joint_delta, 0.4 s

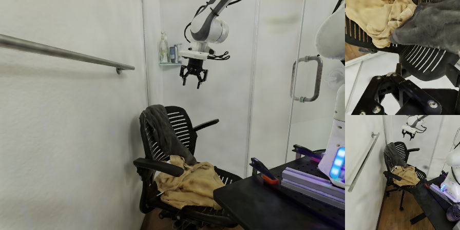R joints -25 11 35 -120 -5 143 60, 622 106 354, 22 10 -97, 73 64 23, 77. Camera -156 574 396, 89 -40 -21, -42 -91 -4

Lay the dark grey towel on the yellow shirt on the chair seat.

R631678450729395434677508
